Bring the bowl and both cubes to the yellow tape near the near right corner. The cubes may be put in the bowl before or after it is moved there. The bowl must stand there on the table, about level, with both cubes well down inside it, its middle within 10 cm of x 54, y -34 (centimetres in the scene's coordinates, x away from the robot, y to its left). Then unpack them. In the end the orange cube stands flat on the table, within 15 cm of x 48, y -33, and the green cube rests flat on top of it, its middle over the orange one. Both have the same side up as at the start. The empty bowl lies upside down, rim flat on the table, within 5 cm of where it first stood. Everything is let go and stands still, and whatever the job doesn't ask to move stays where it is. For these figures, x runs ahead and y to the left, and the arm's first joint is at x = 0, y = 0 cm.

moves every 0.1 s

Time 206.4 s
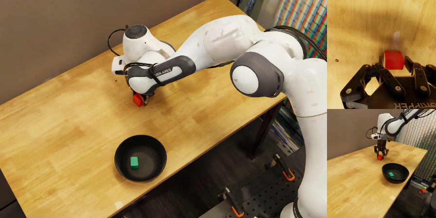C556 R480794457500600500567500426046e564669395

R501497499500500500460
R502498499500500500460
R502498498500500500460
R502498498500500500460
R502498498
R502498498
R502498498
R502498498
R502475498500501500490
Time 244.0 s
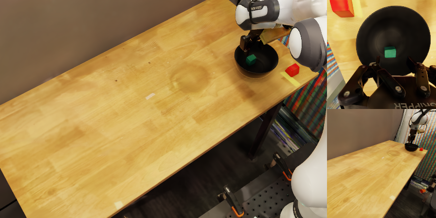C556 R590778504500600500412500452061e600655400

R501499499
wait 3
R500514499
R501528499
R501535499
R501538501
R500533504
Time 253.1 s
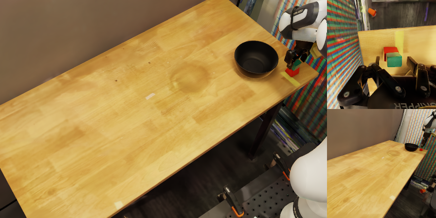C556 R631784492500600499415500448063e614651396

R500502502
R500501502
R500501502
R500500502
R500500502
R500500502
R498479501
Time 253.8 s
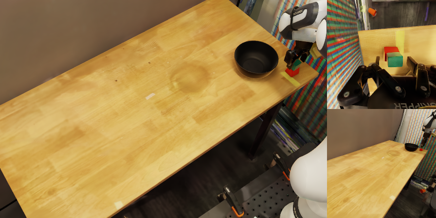C556 R631784493500600500415500448063e613650396

R496459500
R479450496502501497479
R463447489502501495479
R453461483502502493483
R450477476501502492492
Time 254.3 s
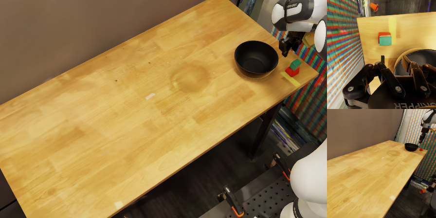C556 R619771496503600505415505447042e609646391

R457489475500503493500
R462495477501503493500
R465496480503503492500
R467495482503503492500
R465494482504503493500
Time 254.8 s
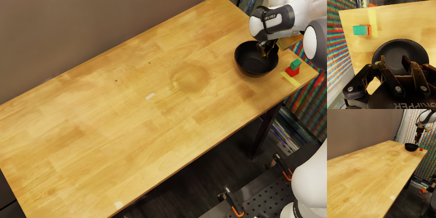C556 R601771493511599506415512448042e601643388

R463493483504503493500
R466493484504503493500
R465493484504503493500
R467494485504503493500
R470494485504503494500
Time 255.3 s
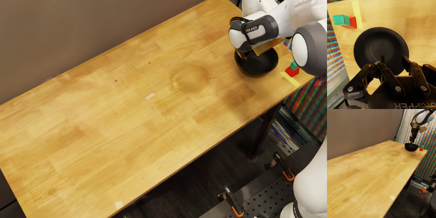C556 R584770490517598510416520450042e595643386

R480494487503503495500
R487499489502503495500
R494502490502503495500
R497505491502503495500
R498507492501502495500
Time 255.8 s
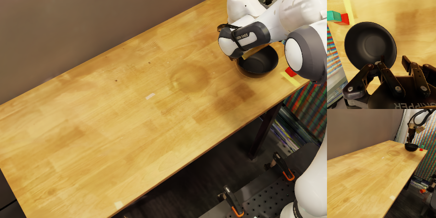C556 R576771489520597513416524452042e591643385

R498507493501502495500
R499506495501502496500
R499505496502502496500
R499504498502502496500
R499504499502502496500
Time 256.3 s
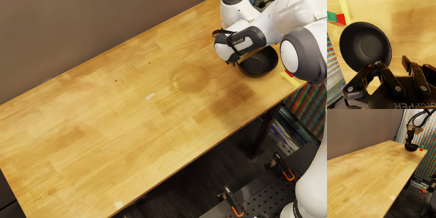C556 R573773487523597513416526452042e589644385

R501503500502502497500
R503501501502501497500
R505500502502501497500
R506499502501501498500
R506499501
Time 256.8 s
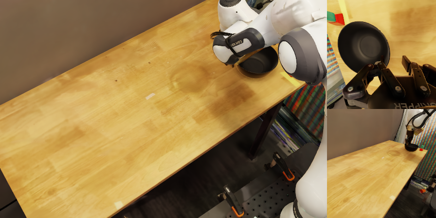C556 R572774487524596513416527452042e588644386

R505499501
R505499501
R503499500
hold
hold
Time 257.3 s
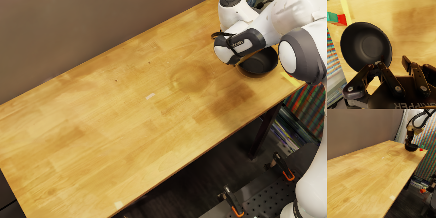C556 R573774488525596514416529453042e588644386

hold
hold
R504515500
R507529502
R507530502
R507533505
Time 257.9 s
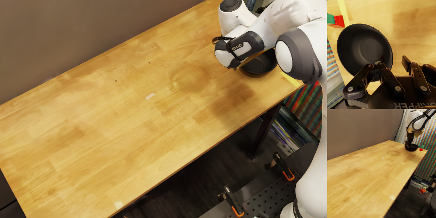C556 R575780487526596513416529453042e587647388

R506531507
R506526508
R505523508
R503515507
R502508506
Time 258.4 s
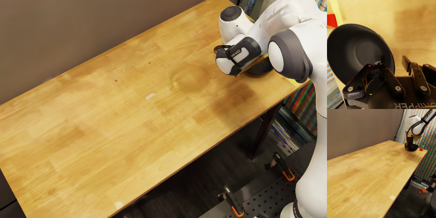C556 R577789488526596513417529453042e585651393

R501503506
R501500505
R501500505502500501460
R501500504501500501460
R501501503501500501462
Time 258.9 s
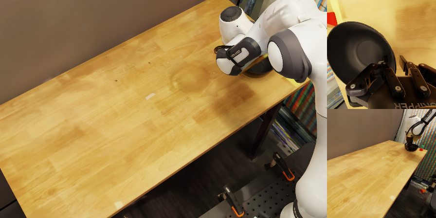C556 R577789489526596514417530453024e585652393

R500501501500500501471
R499501500500500500481
R498501500500500500490
R498500499500500500495
R498500499500500500495
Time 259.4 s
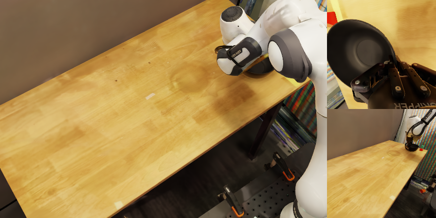C556 R577789489526596514417530453006e586652393

R498500500500500500495
hold
hold
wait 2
R497480496497499506495
R493460492494497511495
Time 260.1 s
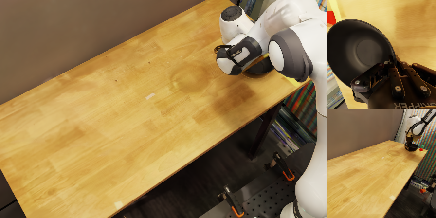C556 R576788489524596514416527453006e587651393

R486449483489495517495
R483442474486493520495
R478447465486492520495
R474456459487492519495
R474468458488492516495
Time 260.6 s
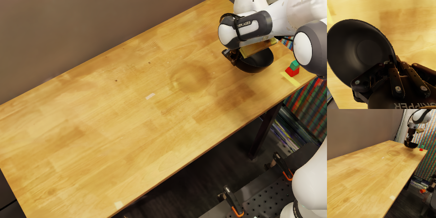C556 R568773484500600501415500448006e596644387

R473476454489493515495
R472479453489493515495
R471479451489493515495
R480482460492494511495
R480481461492494511495
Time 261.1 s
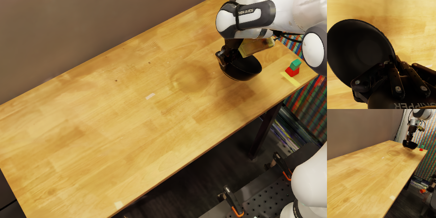C556 R557767472484598488419480445006e598640383

R477481458491494513495
R473479455490494515495
R480482462492494512495
R480481462492494511495
R477481460492494512495
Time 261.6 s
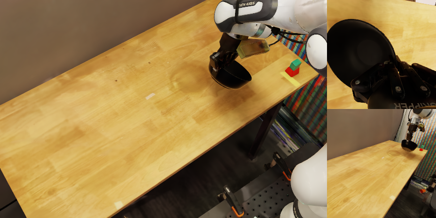C556 R547763462472593477425463444006e599638381

R472479456490494514495
R479482463493495512495
R479482463493495512495
R478481460492495513495
R474479456490495515495
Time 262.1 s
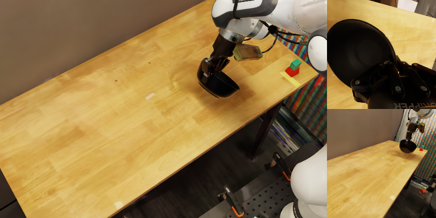C556 R536759451461585465434447447006e599638380

R480482464492496512495
R479482464492496512495
R477482462492495513495
R472481457490495515495
R479485466493496512495
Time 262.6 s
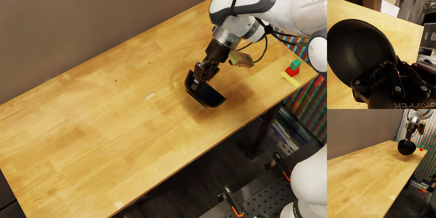C556 R526755439452574454444433451006e599638379

R478486465492496512495
R476487464491496513495
R471486460489495515495
R478490469492496512495
R477491469491496513495
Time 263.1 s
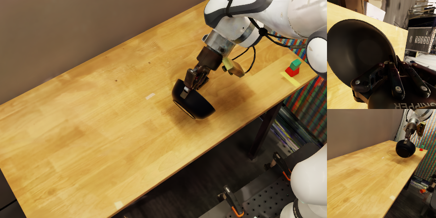C556 R517752428446563444454422457006e598638380

R474490467490497514495
R470488462488496515495
R477490470491497512495
R476490470491497513495
R474489468490497514495
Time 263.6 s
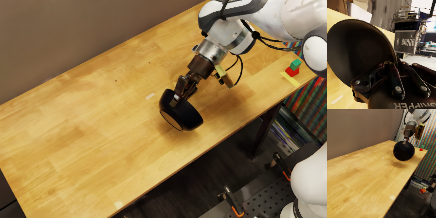C556 R508749418442549435465413466006e597640383

R469487463488496515495
R477490471491497512495
R475492470490497512495
R472491469489497513495
R467490464487497515495
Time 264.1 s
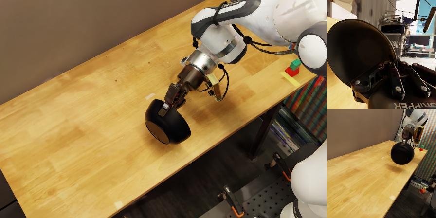C556 R499747407440532427477405477006e595644387

R474493473490498512495
R472495473490497512495
R470494472488497513495
R467494469487497514495
R464497466484496516495
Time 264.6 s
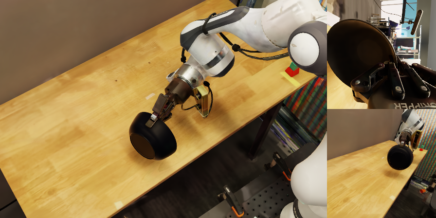C556 R489746396440514421489401490006e592650394

R463501465482495517495
R471502475485497515495
R474507480483497515495
R478508484482497515495
R482506489484498514495
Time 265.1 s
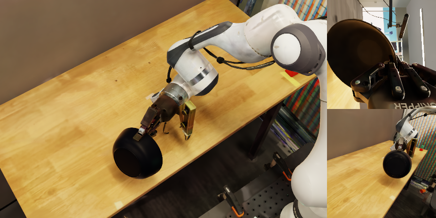C556 R480748386445490417503401510006e587664404

R485511493487499511495
R489513496491499509495
R492513497493499508495
R494511497495499507495
R496510495496499506495
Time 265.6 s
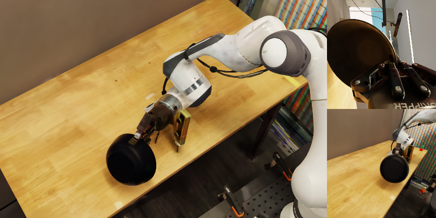C556 R477753385446477419511403521006e585677410

R498510494497498505495
R499510493498498505495
R499511493498498505495
R500510493498498505495
R500508494499498504495
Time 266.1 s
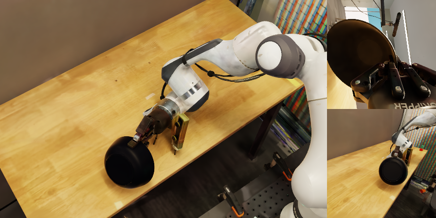C556 R476756385447472420513404525006e584682412

R501506494500498503495
R501503494501498503495
R502502494501498503495
R502501493501498503495
R502502493501498503495
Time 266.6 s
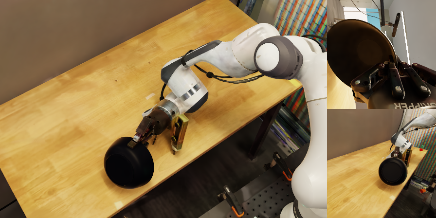C556 R476756385448471420514404525006e583684412

R502502493
R500502496
R500500498
hold
R500498502
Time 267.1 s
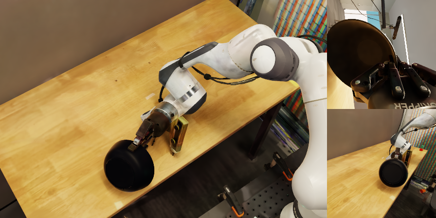C556 R476757383450471419516404525006e581684412

R500498502
R500498502
R500498501
R500498501
hold
R502500502502500498514
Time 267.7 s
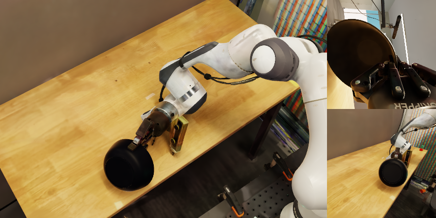C556 R476757383449470419516404525006e581684411

R503502503505500496509
R504503505511500492522
R505505506516500489513
R507508505520500485527
R510510503523499483518
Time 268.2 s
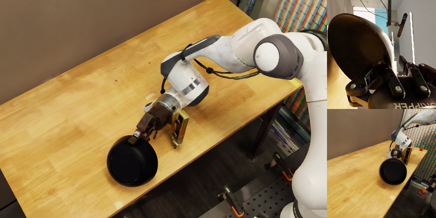C556 R476757388446483417511401513033e582677409

R511515501523498482531
R512518500524498481524
R511524499523498481531
R511529499523498481522
R512537501522499482520
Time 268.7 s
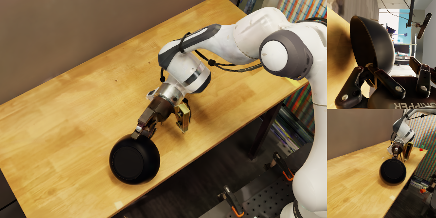C556 R478763390446514417495401486076e581664401

R513543504521499483511
R515547506517499485505
R515548508514500487500
R513543507510500489500
R511538506507500491500
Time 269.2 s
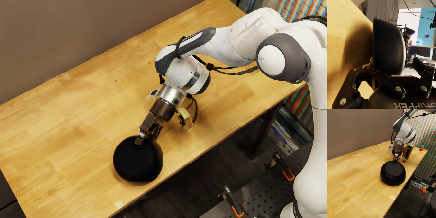C556 R481776393449535422483407469084e578661398

R508529503505499493500
R505524502503499495500
R503519501502499496500
R502516501502499496500
R501514501502499497500
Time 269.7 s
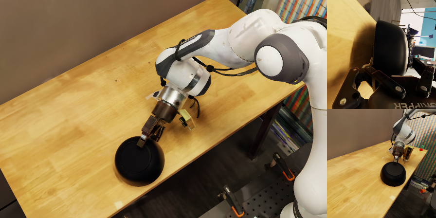C556 R483779394450538422480407468084e577662398

R500513501502499497500
R504513506502499497500
R507513511502499497500
R512511521501500497500
R516509530
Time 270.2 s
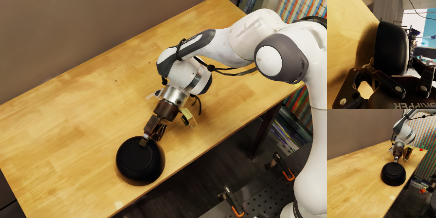C556 R486781397451541423479409465084e578662399

R521505537
R524502540
R518501530
R516492527
R515484524
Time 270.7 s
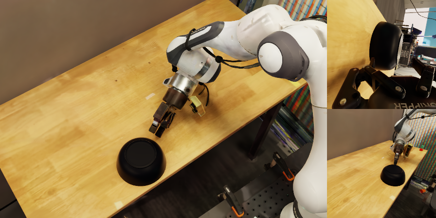C556 R493780409450541424479409464084e581663401

R515474524
R516466525
R513473517
R510482509
R507492502
